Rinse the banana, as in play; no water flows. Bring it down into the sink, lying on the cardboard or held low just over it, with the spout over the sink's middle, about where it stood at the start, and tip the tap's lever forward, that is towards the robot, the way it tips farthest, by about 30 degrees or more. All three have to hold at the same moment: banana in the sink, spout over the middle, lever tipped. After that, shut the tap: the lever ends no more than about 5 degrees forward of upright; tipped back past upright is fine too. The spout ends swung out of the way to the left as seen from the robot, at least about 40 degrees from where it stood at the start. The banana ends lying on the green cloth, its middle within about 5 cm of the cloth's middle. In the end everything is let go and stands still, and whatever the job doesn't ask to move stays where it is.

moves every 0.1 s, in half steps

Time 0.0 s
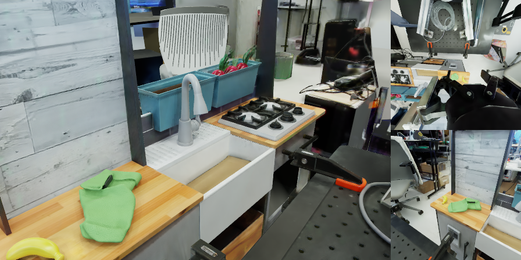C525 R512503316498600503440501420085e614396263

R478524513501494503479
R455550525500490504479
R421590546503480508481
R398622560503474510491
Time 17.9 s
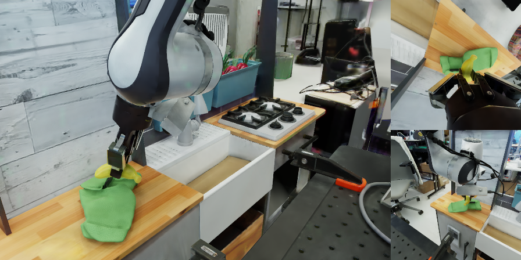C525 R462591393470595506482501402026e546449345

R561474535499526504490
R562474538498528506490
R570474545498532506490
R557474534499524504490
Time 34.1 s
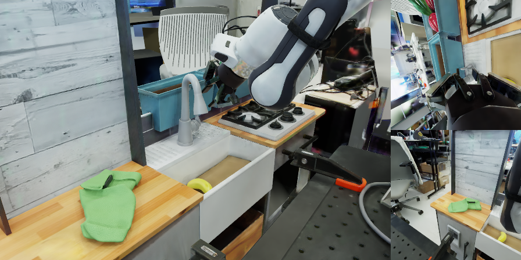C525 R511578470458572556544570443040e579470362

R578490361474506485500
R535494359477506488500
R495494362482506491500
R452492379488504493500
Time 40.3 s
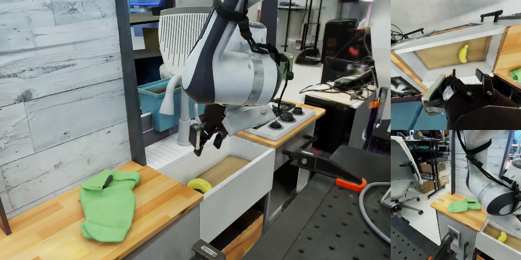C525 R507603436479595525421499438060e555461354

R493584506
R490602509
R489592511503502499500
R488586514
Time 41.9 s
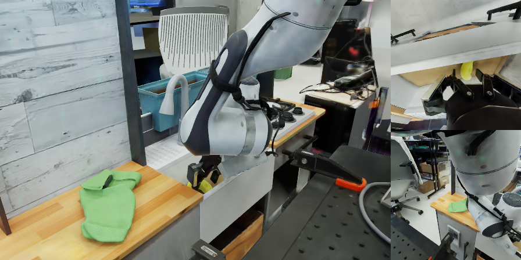C525 R506631437478595524421497439060e555489352

R498514506
R499508504501500496460
R499504504501500496460
R499504502501500496460
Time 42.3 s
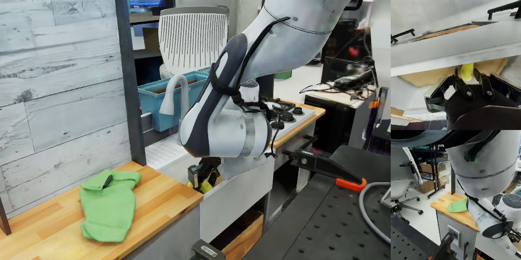C525 R505631437478594524421498439043e555491352

R499504502501500496460
R500504500501500496462
R500504500501500496471
R501504498501500498474
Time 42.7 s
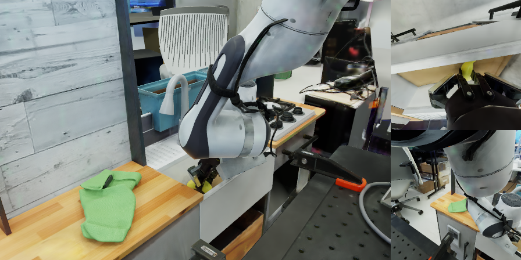C525 R505631437480595525421499439026e554491351

R503504499500500500475
R503504499500500500475
R503504499
R503504499
R503504499
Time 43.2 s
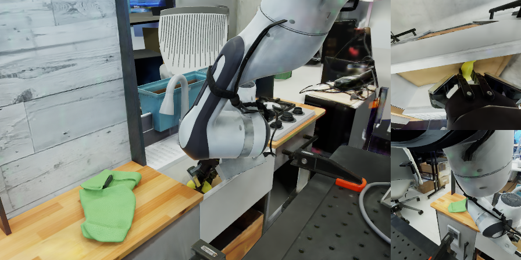C525 R505632437480595525421499439026e554491351

R503504499
R503504499
R503504499
R503502499
R503502499
R506470496
R509436493
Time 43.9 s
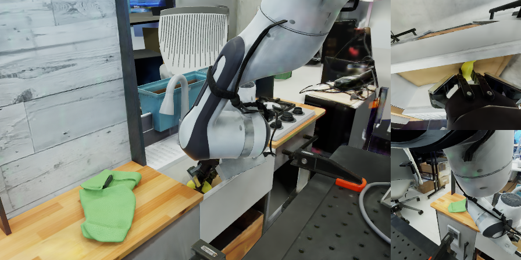C525 R505631437480595525421500439026e554490351

R513388490
R515344484
R510312476
R509294463
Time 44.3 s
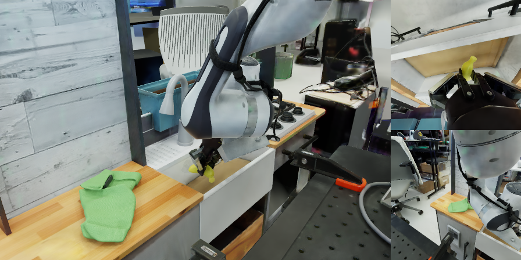C525 R506617440480594527420500440026e554477353

R487306430496488499490
R467322400496478499490
R433370367496466499490
R409410347497458497490
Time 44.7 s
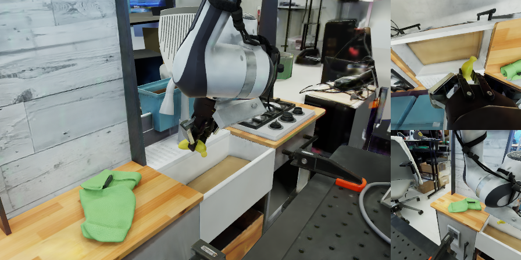C525 R498597431477594523426498433026e553456351

R394442341500454496490
R388458345501452496490
R383464356505452498490
R384464365504452500490
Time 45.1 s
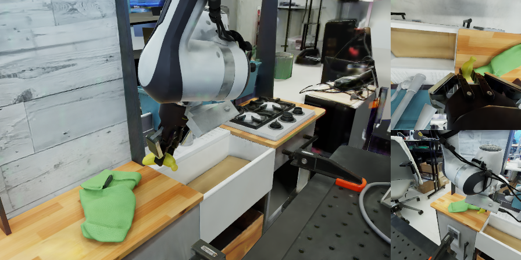C525 R479595409473595515443497418026e546451345

R386462372506452500490
R386460376506452500490
R406462397506458500490
R424464415504464500490
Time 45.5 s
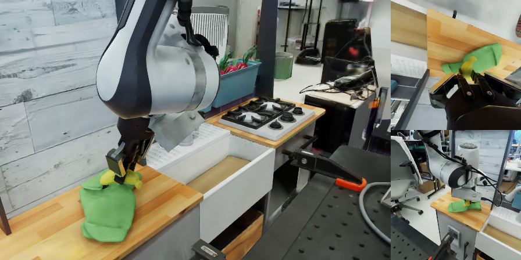C525 R461595391470595510462498408026e540451340

R457464450504476500490
R483466478504486500490
R497468497503492499490
R502468501503494499490
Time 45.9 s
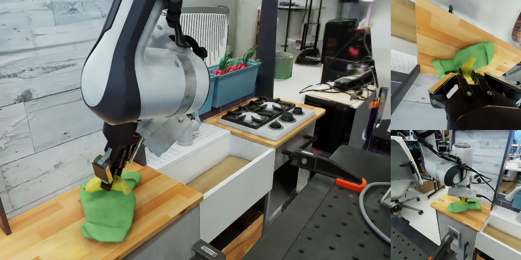C525 R457595386469595509467498406026e538450338

R502468501502494501490
R502468501502494501490
R503470499
R505478493
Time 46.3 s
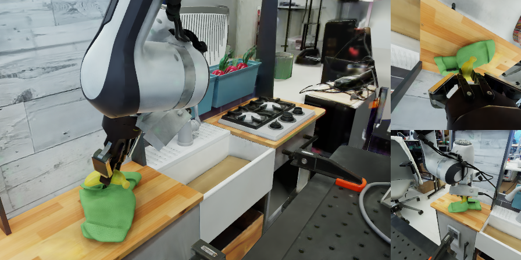C525 R457592388469594510469500405026e538449338

R507488488
R505496487
R504500489
R502502494
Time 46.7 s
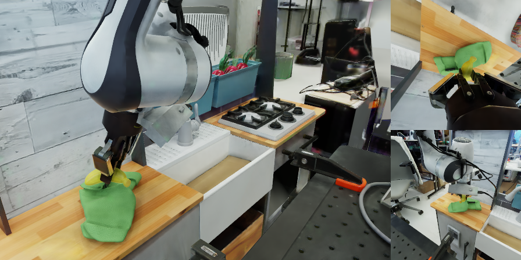C525 R458590386469595509470499404026e539447338

hold
R497500503
R496500505
R496500505
R497500503
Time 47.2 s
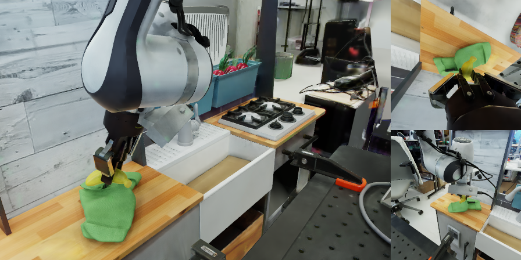C525 R458590386469595509470499405026e539447338

R495500502
R495500502
R497500503
R496500505
R496502505
R491518507502504501490
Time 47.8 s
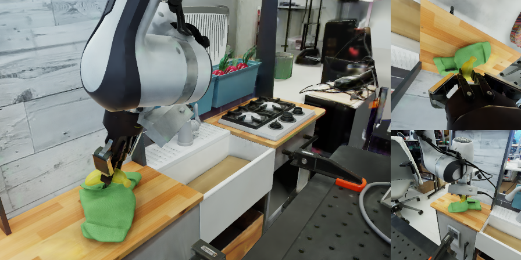C525 R458590386469595509470499405026e539447338

R487532510500506500490
R485540511501508498490
R485548511503508499490
R487550510503508499490
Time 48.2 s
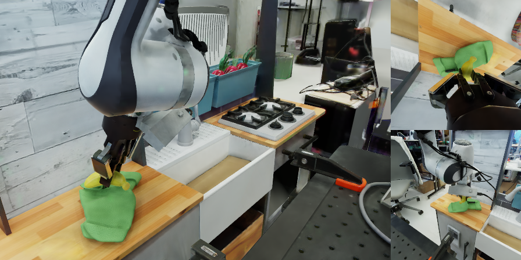C525 R457593386469595509468498405026e538449338

R487548510503508499490
R489538511503506499490
R491534511503506499490
R491532511503506499490
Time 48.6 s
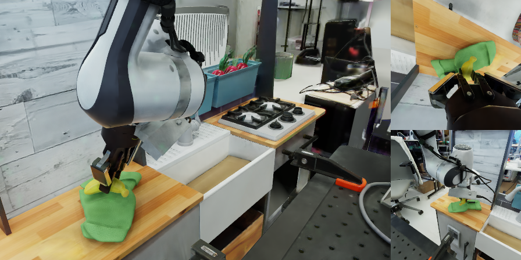C525 R456597387469595509467498406026e536453338

R494534510503506499490
R494534509
R495530507
R495524507
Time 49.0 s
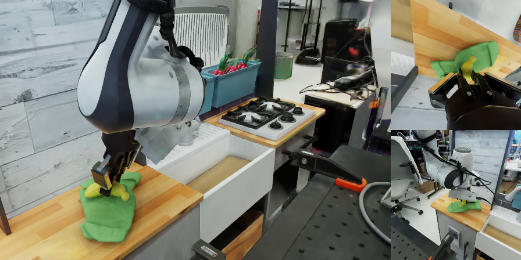C525 R456599387469595509467498406026e536455338

R495518507503504499524
R495516507503504499524
R496514505502504501524
R497512503502502501517
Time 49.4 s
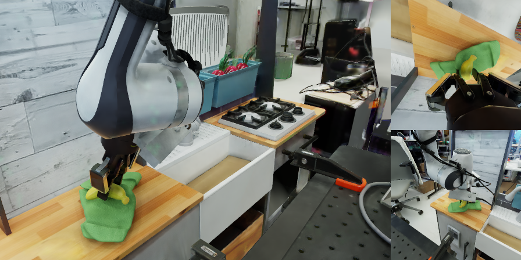C525 R456600387470595510465499406045e535456338

R497508503502502501508
R499502504
hold
hold
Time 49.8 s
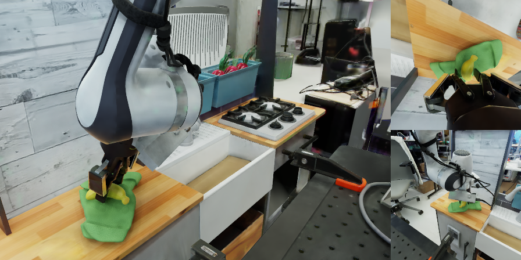C525 R455601388470595511464499407050e534457337

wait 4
R503498499
hold
R503498499
R503498499
R503498499
R506470496
R509444495
R519412484500500500535
R533388472498500499535
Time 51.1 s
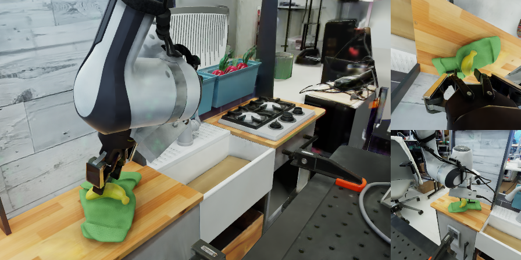C525 R454595389469594512465500406056e535453336

R558376452496500499533
R577372436497500497524
R580390431496500499516
R577406432496500499507
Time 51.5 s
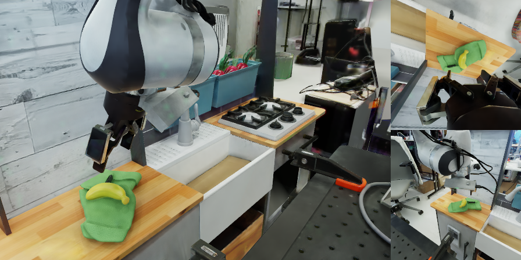C525 R461580384469594512465501406085e540437333

R557438445
R539462462
R523480475
R513488484
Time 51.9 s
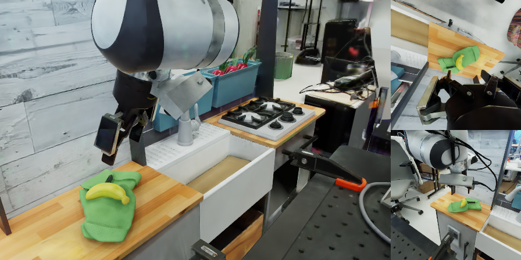C525 R466575379470595512465500406085e544429331

R507492488
R506492491
R501492496
R501494498
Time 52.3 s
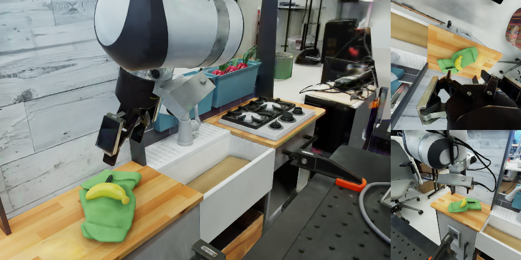C525 R467574378469595511465499406085e545428331

R498496499
hold
hold
hold
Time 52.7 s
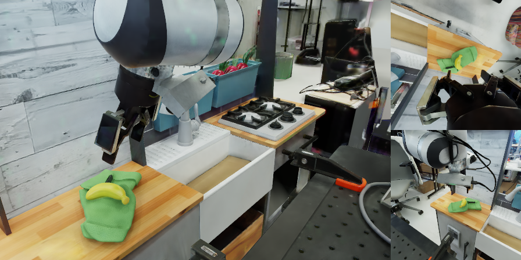C525 R467573378469594511464499407085e545428331

hold
hold
hold
hold
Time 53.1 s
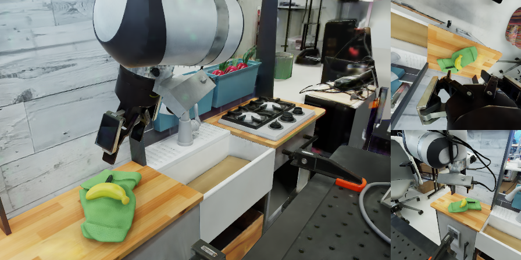C525 R467573378469594511464499407085e545428331

hold
hold
hold
hold
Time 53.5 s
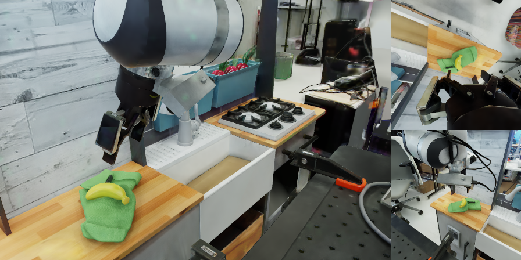C525 R467573378469594511465499406085e545428331

hold
hold
hold
hold
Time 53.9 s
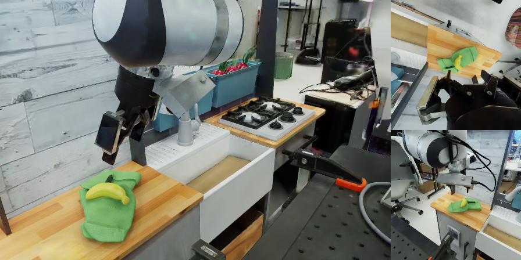C525 R467573378469594511465499406085e545428331

done
